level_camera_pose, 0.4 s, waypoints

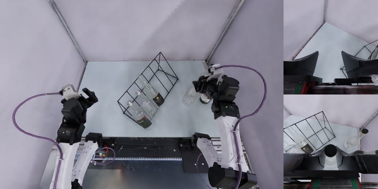R 302 570 419, -26 25 93, 96 1 27, 33. L -329 592 342, -29 25 92, 90 -25 35, 86. Camera 856, -2 86 51, 100 2 0
R575643355474525593596501527033 L418648335471525592590475535086

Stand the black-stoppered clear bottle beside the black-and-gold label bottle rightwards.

R602649345532528591594501467000
